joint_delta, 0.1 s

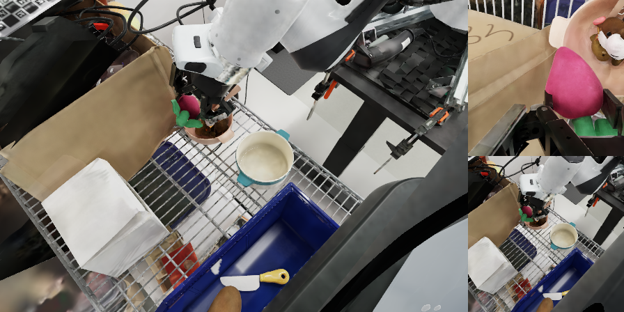R joints 0 49 -17 -97 -23 165 -3, 727 -212 111, 29 -38 -88, -19 88 -44, 53. Camera 893 129 611, -30 -34 -89, -76 65 0

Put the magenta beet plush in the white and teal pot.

R487491514489507505483460
